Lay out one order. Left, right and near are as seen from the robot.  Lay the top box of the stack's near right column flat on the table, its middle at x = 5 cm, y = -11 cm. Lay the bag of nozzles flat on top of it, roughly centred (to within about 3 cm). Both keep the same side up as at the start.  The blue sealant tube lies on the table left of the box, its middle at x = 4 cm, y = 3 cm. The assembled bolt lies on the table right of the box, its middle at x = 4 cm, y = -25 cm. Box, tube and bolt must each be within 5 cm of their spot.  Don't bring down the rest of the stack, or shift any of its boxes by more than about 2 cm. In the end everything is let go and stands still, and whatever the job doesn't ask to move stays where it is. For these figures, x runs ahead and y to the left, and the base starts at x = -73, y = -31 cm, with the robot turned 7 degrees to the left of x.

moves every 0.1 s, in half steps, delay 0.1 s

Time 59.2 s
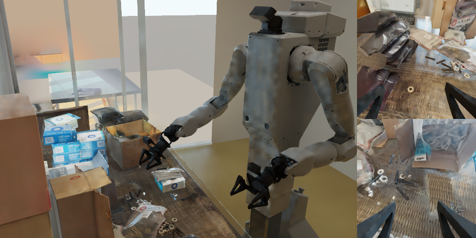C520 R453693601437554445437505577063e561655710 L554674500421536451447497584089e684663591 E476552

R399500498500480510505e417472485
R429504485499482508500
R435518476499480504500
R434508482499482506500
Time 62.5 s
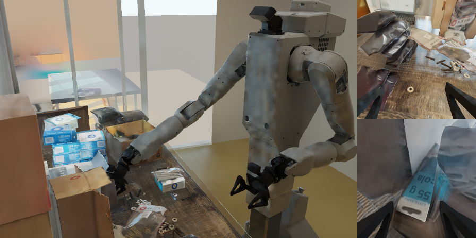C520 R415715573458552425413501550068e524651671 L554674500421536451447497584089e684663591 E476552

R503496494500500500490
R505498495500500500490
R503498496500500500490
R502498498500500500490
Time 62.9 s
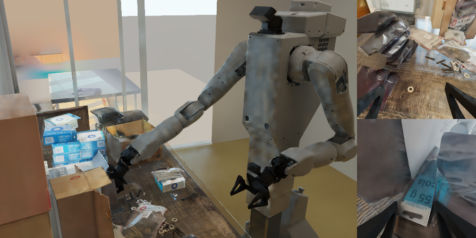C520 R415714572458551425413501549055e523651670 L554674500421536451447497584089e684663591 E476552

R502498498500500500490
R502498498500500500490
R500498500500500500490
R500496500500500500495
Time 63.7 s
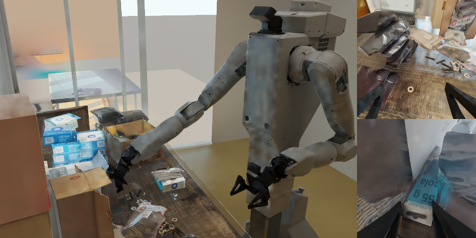C520 R416714572457551426414501550045e525651673 L554674500421536451447497584089e684663591 E476552

R525480546
R532484568
R537488585
R542486594
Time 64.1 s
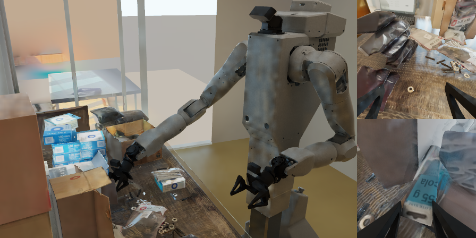C520 R422711580459550424413502549044e529651683 L554674500421536451447497584089e684663591 E476552

R542480596
R539462585
R538450579e537472589
R526454555e529476563
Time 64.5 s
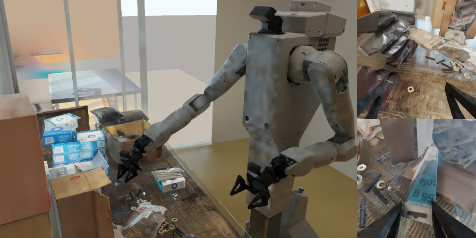C520 R431707596458551425413502549043e536649700 L554674500421536451447497584089e684663591 E476552

R520470538
R514488516
R505492505500500500505
R499496504
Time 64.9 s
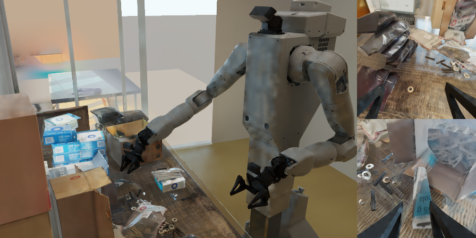C520 R433701603458550425413501549038e539646709 L554674500420536451447497585089e684663591 E476552

R497496504500500500505
R500500500500500500505
hold
R500498500500500500505
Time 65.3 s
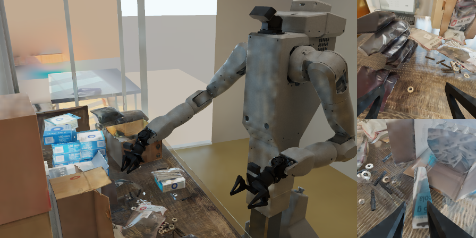C520 R433701603458550425413501549031e539646709 L554674500420536451447497585089e684663591 E476552

hold
R500498500500500500505
R500498500500500500505
hold
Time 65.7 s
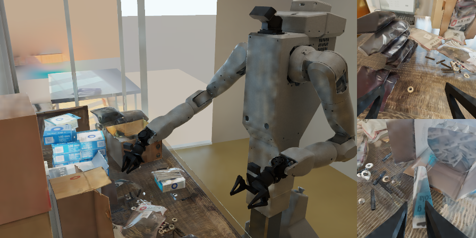C520 R434702603458551425413501549024e539646709 L554674500420536451447497585089e684663591 E476552

R500496500500500500505
hold
R500496500500500500505
R500496500500500500505
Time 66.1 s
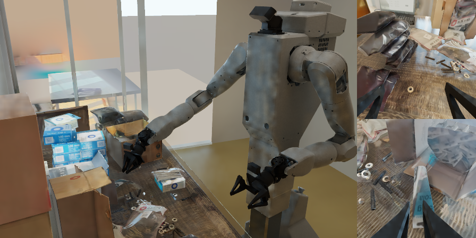C520 R434702603458551425413501549018e539646709 L554674500420536451447497585089e684663591 E476552

hold
R500496500500500500505
hold
R500496500500500500505
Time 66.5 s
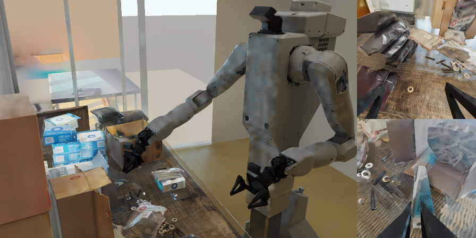C520 R434702603458551425413501549012e539646709 L554674500420536451447497585089e684663591 E476552

R500496500500500500505
hold
R500496500500500500505
R500496500
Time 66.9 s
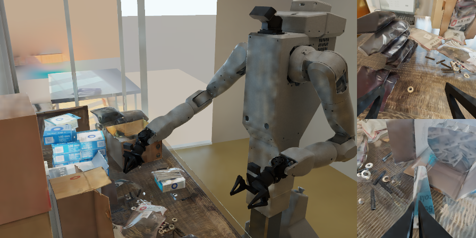C520 R434702603458551425413501549006e539646709 L554674500420536451447497585089e684663591 E476552

R500496500500500500505
R500496500500500500505
R500496500
R500496500500500500505
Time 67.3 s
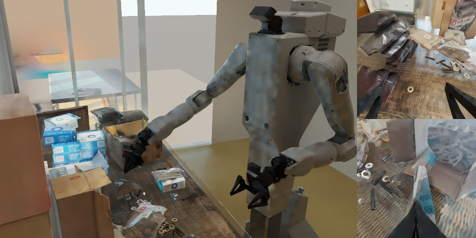C520 R434702603458551425413501549000e539646709 L554674500420536451447497585089e684663591 E476552

R500496500
hold
R494498497504500499514
R490500496509498495513
R484500496513498494525
R477494494513498494517
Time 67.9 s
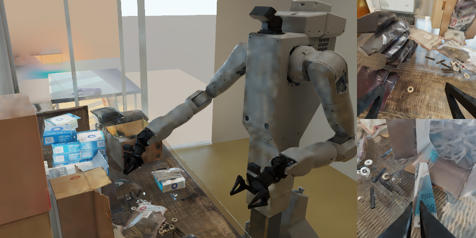C520 R434704602460555427413501549014e538646708 L554674500420536451447497585089e684663591 E476552

R479494495513498494524
R476496496513500494517
R481502495515498492521
R483506495515498492513
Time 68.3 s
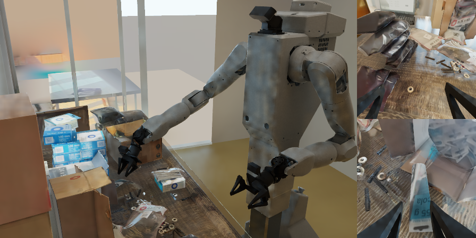C520 R430705601463563432412501548044e533645704 L554674500420536451447497585089e684663591 E476552

R480518487518498491510
R478532483520498489505
R483532477516498490500
R488524476509500495500
